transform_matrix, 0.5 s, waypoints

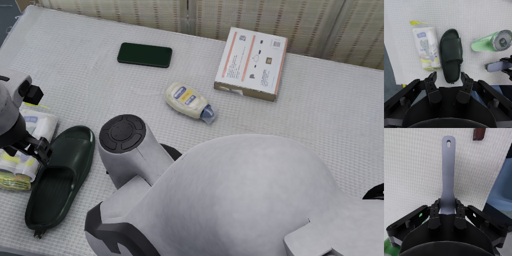R 330 102 69, 2 1 -100, -97 -22 -2, 36. L 331 346 169, 0 0 -100, -3 -100 0, 65. Camera 106 -64 867, 47 13 -87, 26 -97 0
right matrix: 0.224 -0.975 0.018 0.330 -0.975 -0.223 0.012 0.102 -0.008 -0.020 -1.000 0.069; gripper: 0.036
left matrix: 0.999 -0.032 -0.002 0.331 -0.032 -0.999 0.002 0.346 -0.002 -0.002 -1.000 0.169; gripper: 0.065

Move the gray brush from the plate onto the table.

right matrix: 0.295 -0.956 -0.003 0.313 -0.956 -0.295 -0.001 0.159 0.000 0.003 -1.000 0.058; gripper: 0.000
left matrix: 0.999 -0.033 -0.002 0.331 -0.033 -0.999 0.002 0.346 -0.002 -0.002 -1.000 0.169
